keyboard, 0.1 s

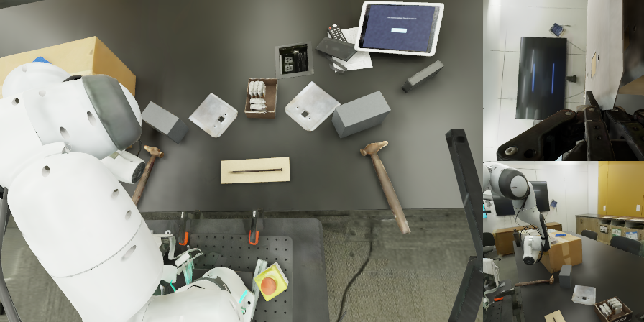R -756 659 318, -92 -4 38, -3 100 4, 5. Camera 954, -19 94 28, 98 20 0

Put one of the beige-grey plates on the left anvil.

> d14 f1 w3 q1 x5
